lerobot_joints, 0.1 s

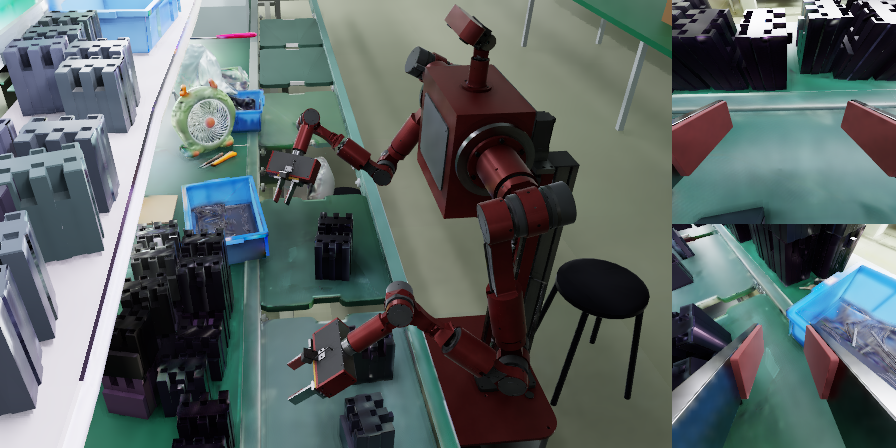R joints 117 -79 -72 -95 53 104 -54, 475 -282 180, 38 66 -65, 85 -53 -4, 33. L joints -76 -87 111 -137 18 74 -16, 469 420 144, 78 -1 -63, -2 -100 -1, 91. Camera 473 1313 1171, -9 -82 -56, -99 10 0
{"right_j1.pos": 117.0, "right_j2.pos": -78.6, "right_j3.pos": -72.4, "right_j4.pos": -94.7, "right_j5.pos": 52.8, "right_j6.pos": 104.5, "right_j7.pos": -54.2, "right_grip.pos": 36, "left_j1.pos": -75.8, "left_j2.pos": -86.6, "left_j3.pos": 110.8, "left_j4.pos": -137.3, "left_j5.pos": 17.7, "left_j6.pos": 74.3, "left_j7.pos": -15.8, "left_grip.pos": 99}

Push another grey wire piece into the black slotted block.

{"right_j1.pos": 129.4, "right_j2.pos": -79.5, "right_j3.pos": -82.1, "right_j4.pos": -89.1, "right_j5.pos": 35.9, "right_j6.pos": 108.5, "right_j7.pos": -43.0, "right_grip.pos": 37, "left_j1.pos": -75.6, "left_j2.pos": -86.8, "left_j3.pos": 111.0, "left_j4.pos": -137.2, "left_j5.pos": 18.1, "left_j6.pos": 74.1, "left_j7.pos": -15.8, "left_grip.pos": 99}
